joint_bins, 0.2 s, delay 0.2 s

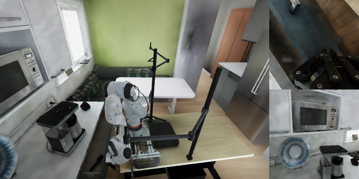R joints 43 18 18 -151 -75 138 85, 235 263 -88, 47 -32 -83, -57 61 -55, 14. Camera 79 891 976, -8 -86 -50, -100 9 0

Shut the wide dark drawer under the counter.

129 134 120 135 112 120 138 42
